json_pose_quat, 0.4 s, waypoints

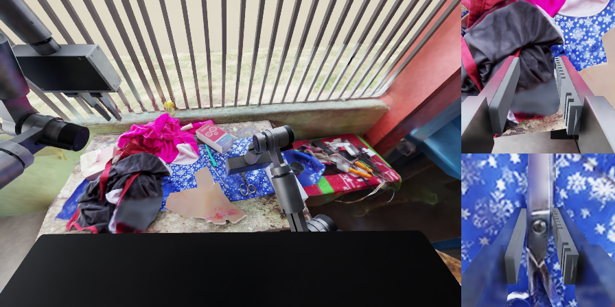R 511 -55 14, 29 7 -95, 22 -97 0, 17. L 501 331 337, 15 0 -99, 0 -100 0, 23. Base. Head 0 52. Camera 145 0 611, 62 0 -78, -1 -100 0
{"right": {"position": [0.511, -0.055, 0.014], "rotation": [0.019, -0.982, -0.111, -0.149], "gripper": 0.017}, "left": {"position": [0.501, 0.331, 0.337], "rotation": [0.001, -0.997, 0.000, -0.075], "gripper": 0.023}, "base": [0.000, 0.000, 0.000], "head": [0.000, 0.900]}

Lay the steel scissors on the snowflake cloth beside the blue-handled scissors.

{"right": {"position": [0.511, -0.058, 0.021], "rotation": [0.018, -0.983, -0.111, -0.146], "gripper": 0.000}, "left": {"gripper": 0.022}}
